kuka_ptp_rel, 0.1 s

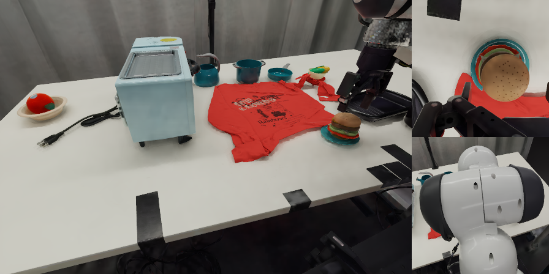R joints -6 12 -17 -137 14 142 -32, 436 -177 89, -7 12 -99, 4 99 12, 88. Camera 137 378 391, 73 -28 -62, -38 -93 -3

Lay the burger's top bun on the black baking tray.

PTP_REL {A1 0.01, A2 0.27, A3 0.06, A4 -0.02, A5 0.21, A6 0.27, A7 -0.13}
